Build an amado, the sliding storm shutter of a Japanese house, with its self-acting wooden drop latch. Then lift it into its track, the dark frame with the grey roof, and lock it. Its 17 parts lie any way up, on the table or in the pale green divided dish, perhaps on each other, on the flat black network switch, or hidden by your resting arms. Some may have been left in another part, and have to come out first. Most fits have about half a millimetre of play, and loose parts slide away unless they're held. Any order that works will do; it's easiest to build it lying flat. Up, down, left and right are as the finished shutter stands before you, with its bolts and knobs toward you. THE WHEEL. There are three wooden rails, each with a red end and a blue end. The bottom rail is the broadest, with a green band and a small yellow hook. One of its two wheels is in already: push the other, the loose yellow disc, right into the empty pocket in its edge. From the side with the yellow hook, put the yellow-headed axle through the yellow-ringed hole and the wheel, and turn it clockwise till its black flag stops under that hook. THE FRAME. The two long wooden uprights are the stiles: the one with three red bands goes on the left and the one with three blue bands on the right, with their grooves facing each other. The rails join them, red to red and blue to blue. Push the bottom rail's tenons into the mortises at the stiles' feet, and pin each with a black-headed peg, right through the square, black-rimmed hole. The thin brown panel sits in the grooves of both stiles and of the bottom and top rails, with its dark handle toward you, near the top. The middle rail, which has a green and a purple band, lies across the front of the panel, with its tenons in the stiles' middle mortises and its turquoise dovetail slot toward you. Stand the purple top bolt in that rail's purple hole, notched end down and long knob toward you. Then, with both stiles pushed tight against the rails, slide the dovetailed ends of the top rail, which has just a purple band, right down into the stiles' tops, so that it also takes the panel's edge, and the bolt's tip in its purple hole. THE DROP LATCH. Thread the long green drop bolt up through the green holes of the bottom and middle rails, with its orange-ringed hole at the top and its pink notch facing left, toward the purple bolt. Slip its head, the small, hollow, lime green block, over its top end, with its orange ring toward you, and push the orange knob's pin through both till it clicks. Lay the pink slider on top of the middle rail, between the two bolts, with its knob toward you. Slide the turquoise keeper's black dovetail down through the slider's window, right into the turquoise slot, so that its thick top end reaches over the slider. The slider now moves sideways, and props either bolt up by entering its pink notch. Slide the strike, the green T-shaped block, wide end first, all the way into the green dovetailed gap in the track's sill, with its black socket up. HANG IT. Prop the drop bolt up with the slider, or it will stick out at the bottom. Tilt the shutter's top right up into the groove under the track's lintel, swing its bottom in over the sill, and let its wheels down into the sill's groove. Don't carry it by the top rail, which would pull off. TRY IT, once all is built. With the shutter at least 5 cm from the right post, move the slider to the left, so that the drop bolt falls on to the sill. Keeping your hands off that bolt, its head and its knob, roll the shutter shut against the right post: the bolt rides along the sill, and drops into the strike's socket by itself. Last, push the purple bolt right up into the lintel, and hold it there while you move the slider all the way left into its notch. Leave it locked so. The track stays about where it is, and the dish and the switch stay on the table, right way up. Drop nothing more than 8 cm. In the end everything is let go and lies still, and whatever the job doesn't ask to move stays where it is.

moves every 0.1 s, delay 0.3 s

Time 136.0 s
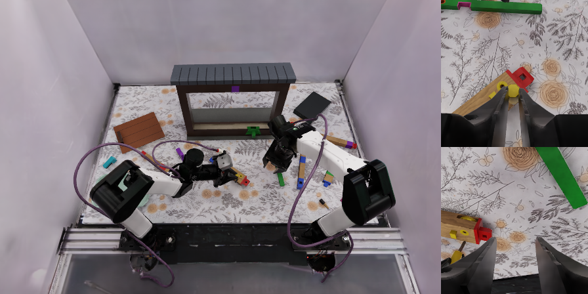C559 R541720356492598520584517448040 L510720349595527518519499402012

L501497501
L503494502503501497490
L503491503504501496490
L504491503505501496490
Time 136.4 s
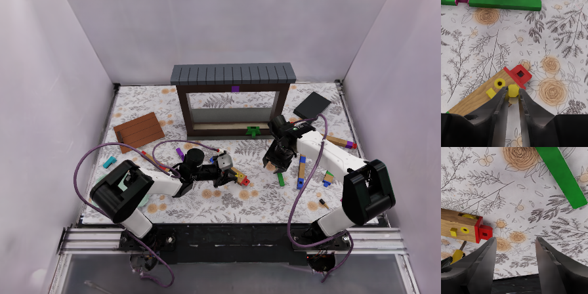C559 R541720356492598520584517448040 L510722349594529518519497402012

L503491503505501496490
L502492503504500497490
L501495502503500498490
L500498501
